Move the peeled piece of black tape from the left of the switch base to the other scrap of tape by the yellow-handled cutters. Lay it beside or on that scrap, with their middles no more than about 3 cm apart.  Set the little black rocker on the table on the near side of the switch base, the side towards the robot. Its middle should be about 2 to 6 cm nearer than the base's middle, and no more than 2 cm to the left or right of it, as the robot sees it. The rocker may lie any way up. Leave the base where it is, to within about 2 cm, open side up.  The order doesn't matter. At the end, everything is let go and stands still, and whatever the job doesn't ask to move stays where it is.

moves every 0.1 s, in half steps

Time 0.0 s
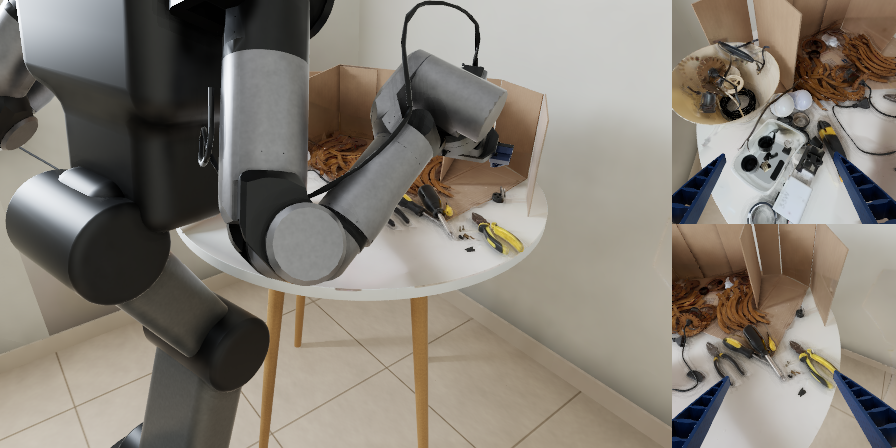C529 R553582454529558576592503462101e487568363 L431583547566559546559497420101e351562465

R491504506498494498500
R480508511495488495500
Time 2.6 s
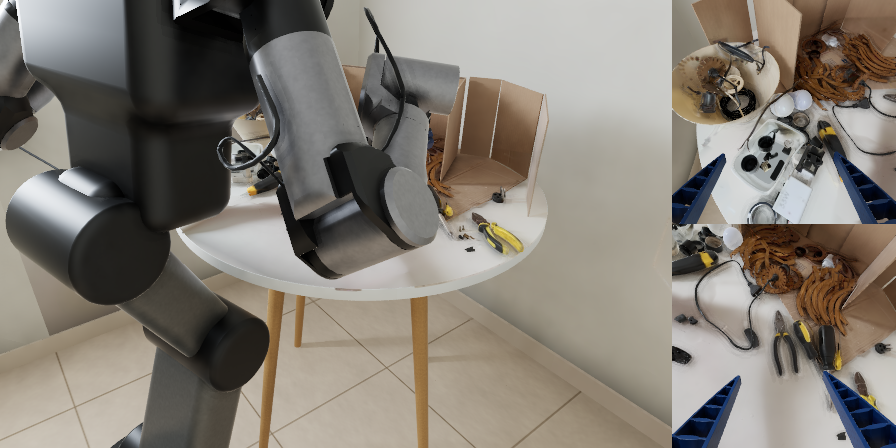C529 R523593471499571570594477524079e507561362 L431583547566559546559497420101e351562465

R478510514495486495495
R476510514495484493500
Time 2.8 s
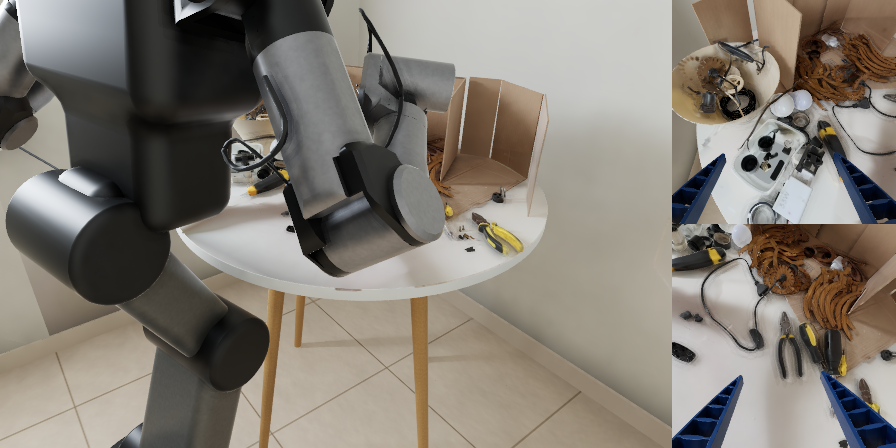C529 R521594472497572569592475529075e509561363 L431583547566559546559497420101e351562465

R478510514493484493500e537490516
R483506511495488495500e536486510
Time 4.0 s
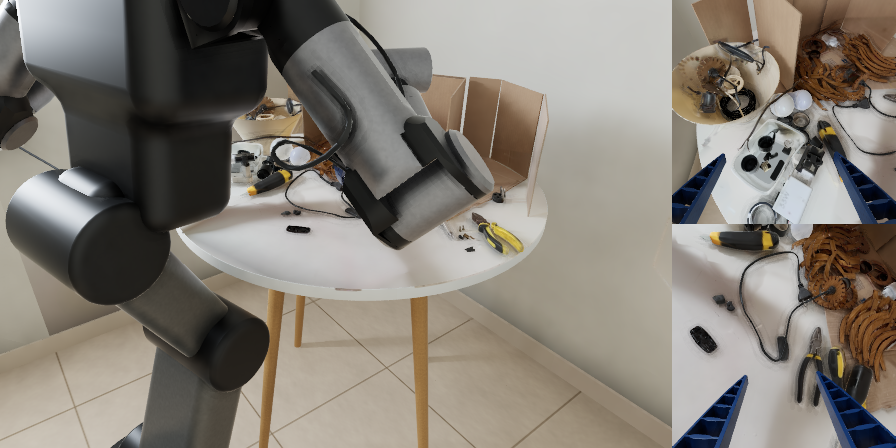C529 R508600479487581558575470559066e524558376 L431583547566559546559497420101e351562465

R476512514493482493500e538480536
R480510513494482491500
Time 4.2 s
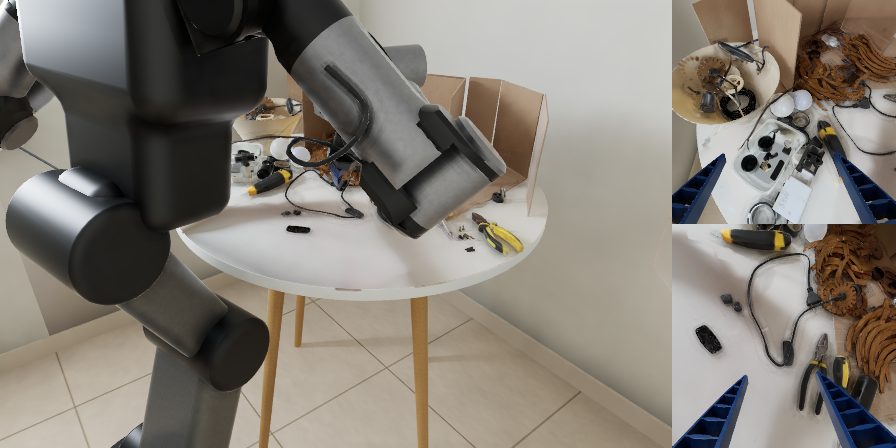C529 R506601480485582555570469565066e528556380 L431583547566559546559497420101e351562465

R480510513495484493500
R480510513495482493491
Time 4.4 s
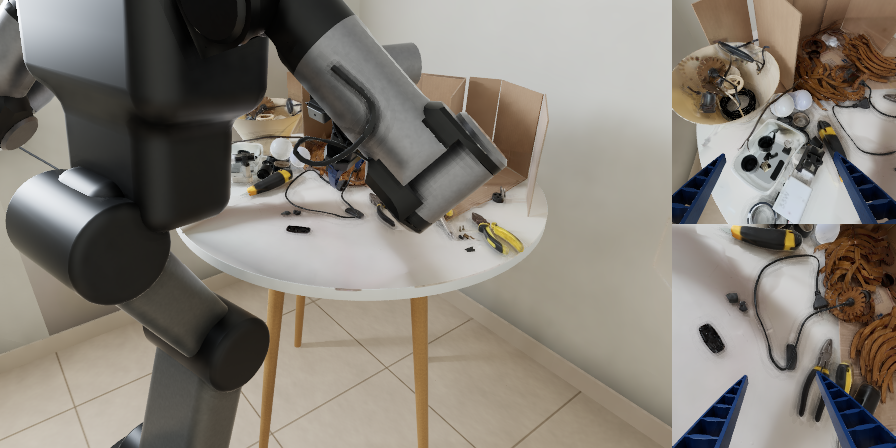C529 R504602482485584552565469569064e529556384 L431583547566559546559497420101e351562465

R478510514492482491491e529480544
R476512514492482491495e534476547
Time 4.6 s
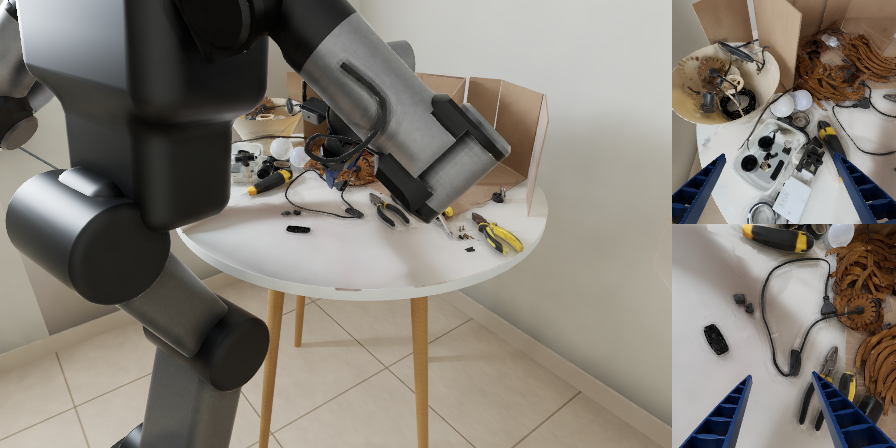C529 R501603483484586549560469574058e532555388 L431583547566559546559497420101e351562465

R482508513495482493500
R482510513495482493495
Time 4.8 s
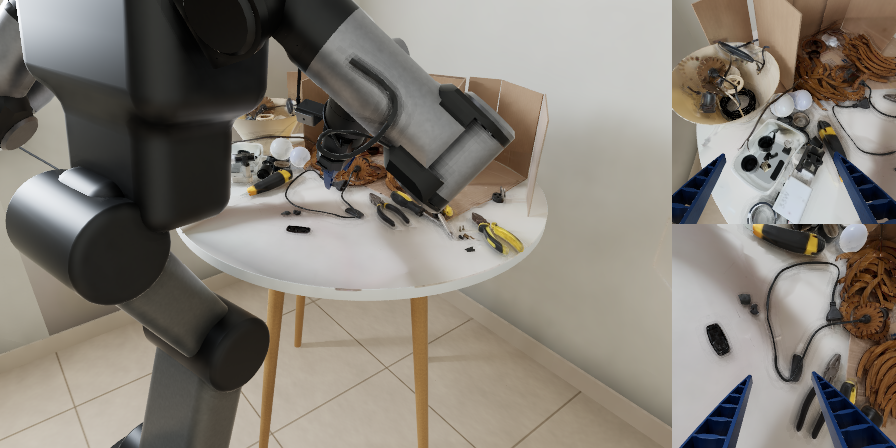C529 R499604484483587546554469578057e533554392 L431583547566559546559497420101e351562465

R480512513495482493495
R476512514493480493500e520478551
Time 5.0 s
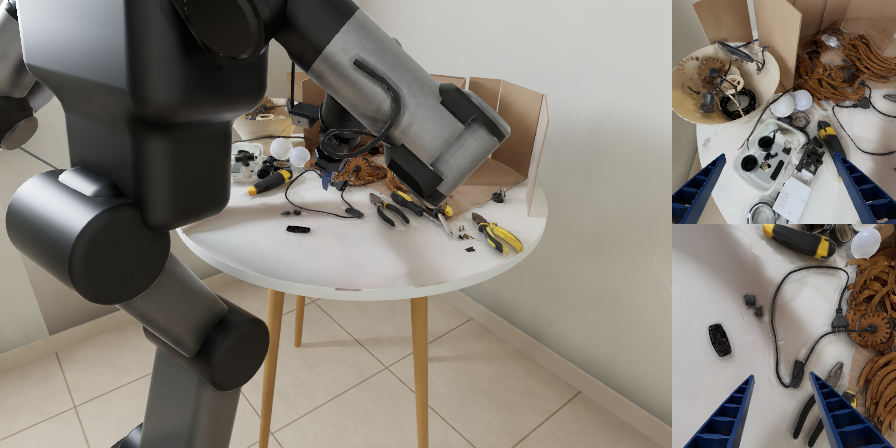C529 R497606485482588543548470582053e534553396 L431583547566559546559497420101e351562465

R482508511493486493500e525468545
R488508512494484491495
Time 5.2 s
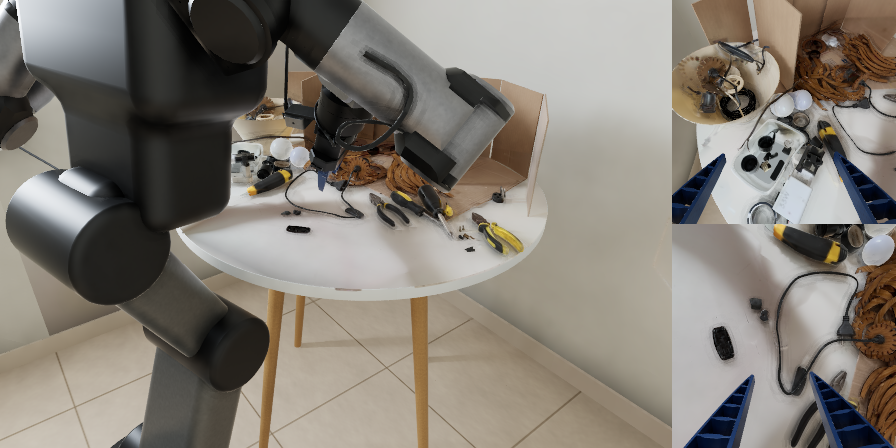C529 R495607486482590540543471586052e536551401 L431583547566559546559497420101e351562465

R484512513494480491495
R478512514492480491500
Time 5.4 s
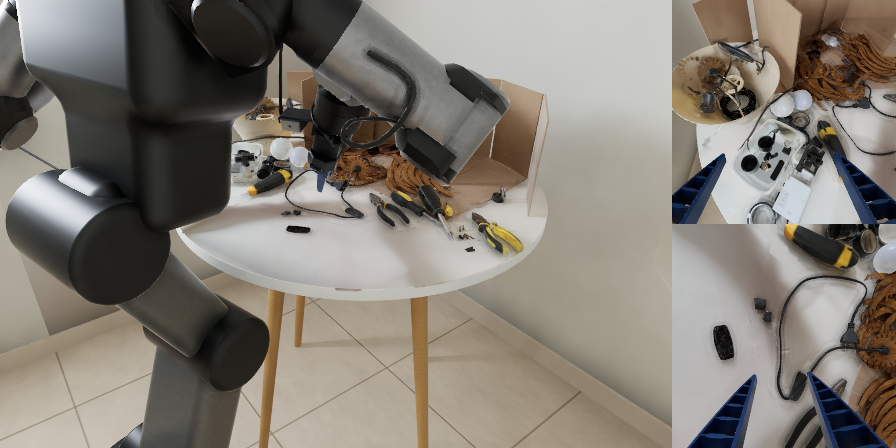C529 R493608487482591536535471589049e536550405 L431583547566559546559497420101e351562465

R483508509495486495500e513472542
R483508511495484495495e517464544
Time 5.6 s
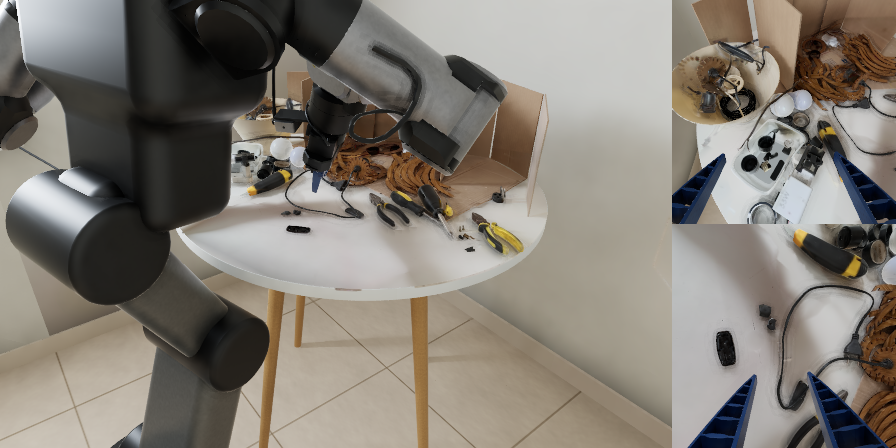C529 R491609488481592534530473591048e537548410 L431583547566559546559497420101e351562465

R489512510492480489495
R480512515492478489500
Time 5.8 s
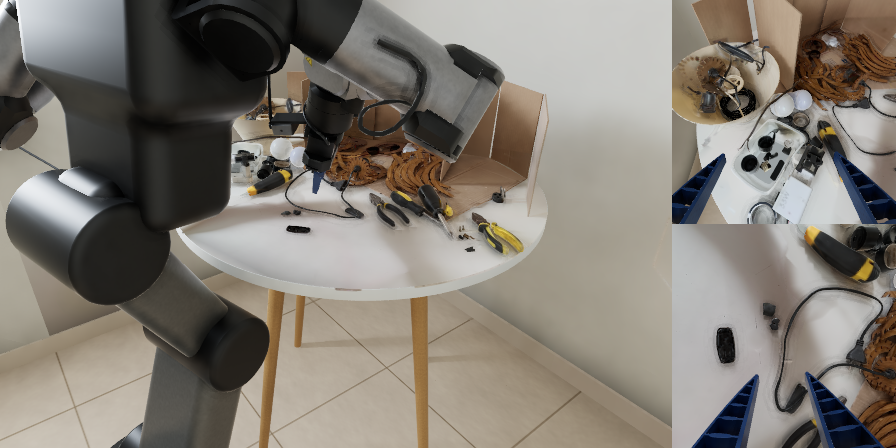C529 R490610489483594530522474594044e537546414 L431583547566559546559497420101e351562465

R485508508495486495500
R487508508495486495500e504470540
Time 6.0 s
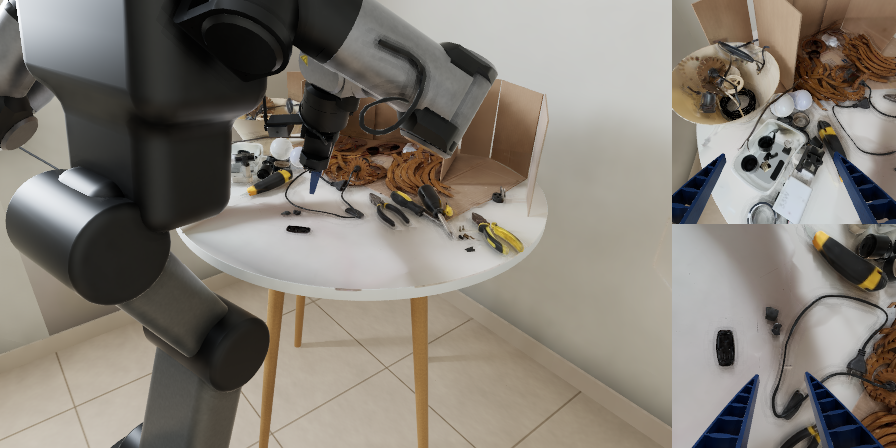C529 R488611490483595527517476596044e537545418 L431583547566559546559497420101e351562465

R483514511492480491500e503464554
R486512514492478489500
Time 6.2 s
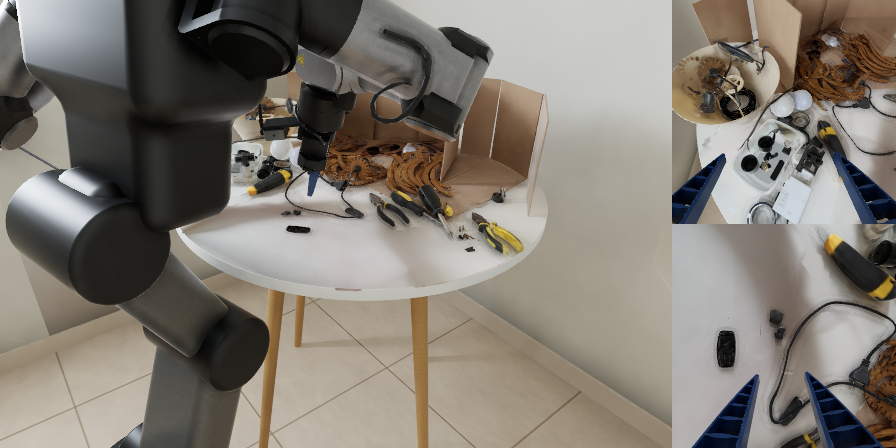C529 R486613491484596523509478597044e536542423 L431583547566559546559497420101e351562465

R482512513492478491500
R485512510492480491500
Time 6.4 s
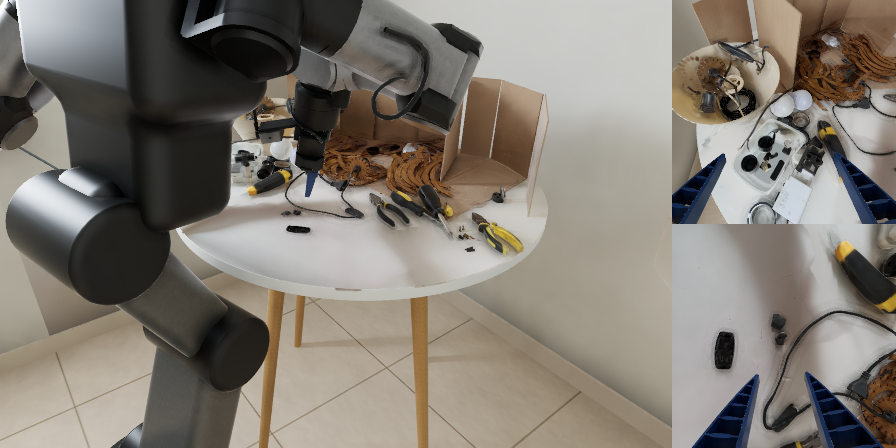C529 R485614492485597519500481598044e535541428 L431583547566559546559497420101e351562465

R485512508492480491500e490468548
R489508506495486493500e496462541
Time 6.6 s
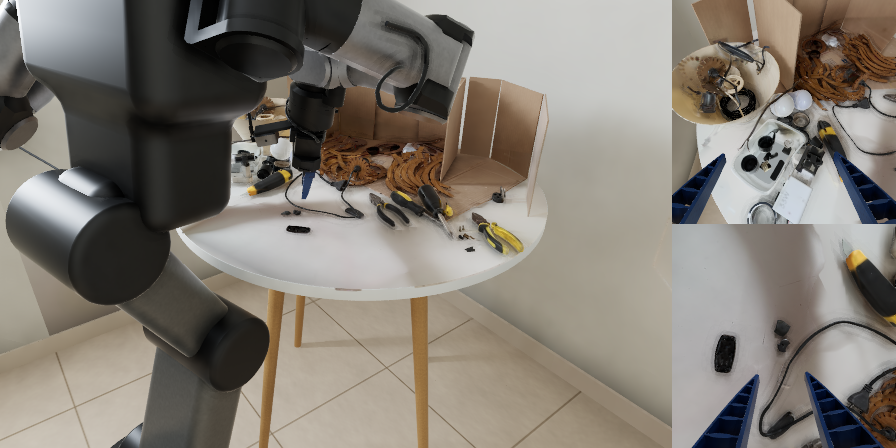C529 R483615493486598516494483598044e534538432 L431583547566559546559497420101e351562465

R495506509497486492500
R493508507495484493500
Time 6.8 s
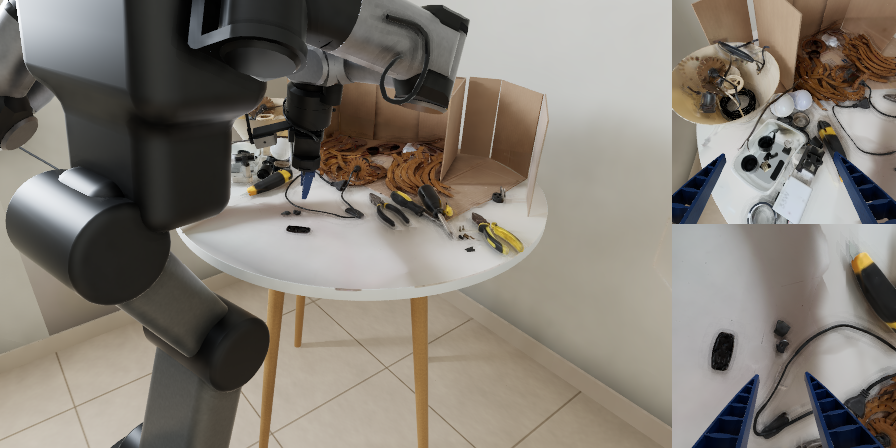C529 R482616494488598514488485598044e532536436 L431583547566559546559497420101e351562465

R491510506495486493500
R491508506495488495500e487474532
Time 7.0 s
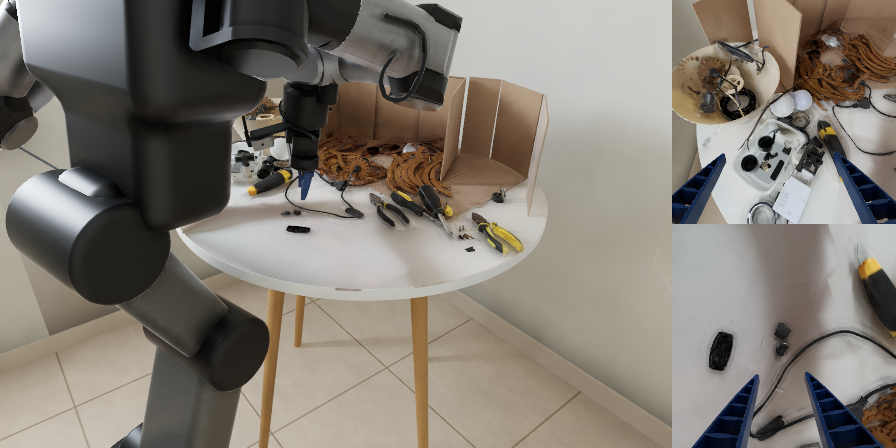C529 R481617494489599511483487598044e531535438 L431583547566559546559497420101e351562465

R492506503495488497500e491470530
R499504508497488492500
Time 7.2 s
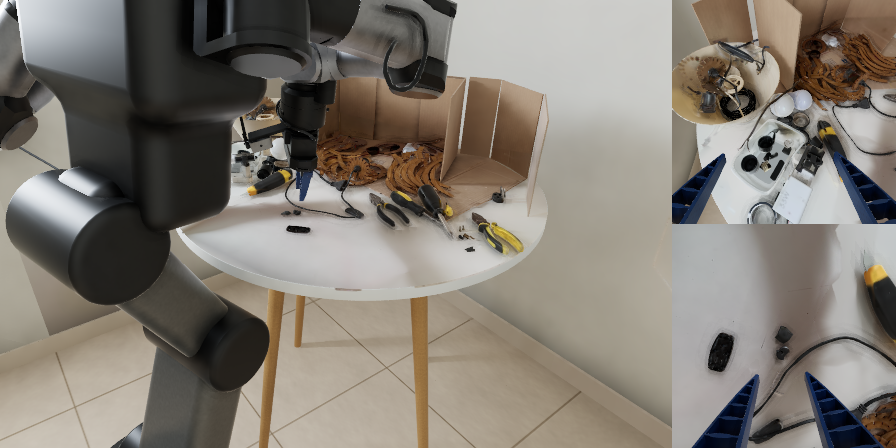C529 R480617494491599509479489597044e530533441 L431583547566559546559497420101e351562465

R497506505497490494500
R494508503497488494500
